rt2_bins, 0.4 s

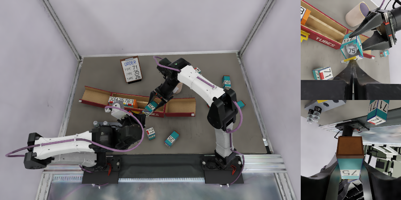R 232 33 208, -33 51 -80, -65 -73 -19, 35. L 168 77 247, 91 -25 -35, 4 -75 66, 0. Camera -157 10 965, 49 4 -87, 0 -100 -5

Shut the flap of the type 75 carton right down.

0 126 127 128 127 129 127 189 143 126 122 128 129 129 255
